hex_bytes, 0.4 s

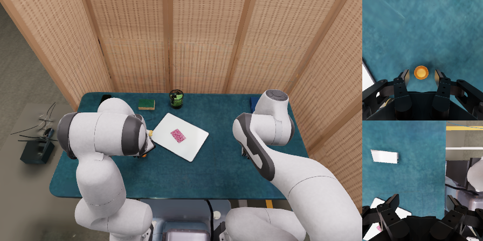R 314 843 444, -1 100 -6, -6 -7 -100, 85. L -183 1106 547, 0 100 0, -79 0 -61, 48. Camera 1136, 2 82 57, 100 -3 0

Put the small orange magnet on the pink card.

8008008008008008000038077FB8258008008006FC
